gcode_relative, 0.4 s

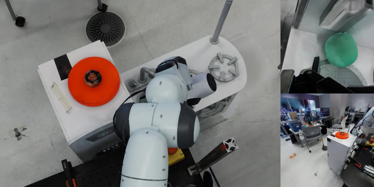R 497 -215 -284, 17 65 -74, 90 20 39, 88. Camera 64 -32 1308, 30 -11 -95, -34 -94 0

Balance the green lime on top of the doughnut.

G91 G1 X2.4 Y14.3 Z-30.2 A0.0 B0.0 C0.0 S87.9
